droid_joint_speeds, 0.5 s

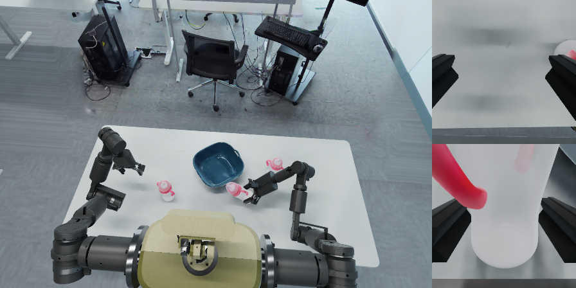R joints -72 85 98 -90 43 117 -85, 372 -170 77, -14 61 -78, 99 9 -11, 63. L joints -126 -79 112 -111 -34 138 -38, 407 410 184, -2 -2 -100, -1 -100 2, 78. Camera -80 -42 1289, 53 3 -85, 7 -100 1

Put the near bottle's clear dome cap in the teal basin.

[0.00, 0.00, 0.00, 0.00, 0.00, 0.00, 0.00, 0.71, 0.00, -0.25, 0.40, 0.15, -0.09, -0.61, 0.29, 0.00]
